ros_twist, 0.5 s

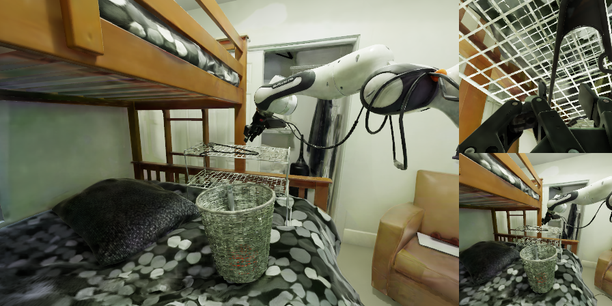R 861 39 435, 54 14 -83, -25 97 0, 40. Camera 40 575 558, 87 -45 -20, -46 -89 0

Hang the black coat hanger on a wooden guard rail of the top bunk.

twist: {linear: {x: 0.011, y: 0.003, z: -0.013}, angular: {x: 0.00, y: 0.00, z: 0.02}}
gripper: {position: 0.039}
